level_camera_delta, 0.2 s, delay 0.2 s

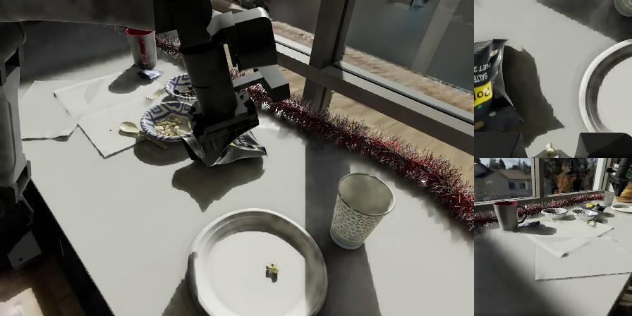R -38 359 396, 24 97 6, 27 0 -96, 14. Camera 476, 2 67 74, 100 -3 0

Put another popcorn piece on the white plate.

R528520435500521501499
